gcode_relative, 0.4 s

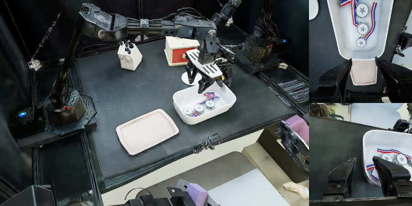R -143 -168 71, -85 8 -51, -3 98 20, 34. L -174 9 154, 0 1 -100, -100 -3 0, 48. Camera -635 377 680, 62 -28 -73, -41 -91 0

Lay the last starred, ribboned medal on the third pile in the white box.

T1 G91 G1 X-0.1 Y-3.0 Z17.1 A-0.1 B0.1 C-0.1 S34.2
T2 G91 G1 X0.1 Y0.3 Z0.8 A0.0 B0.0 C0.0 S47.7
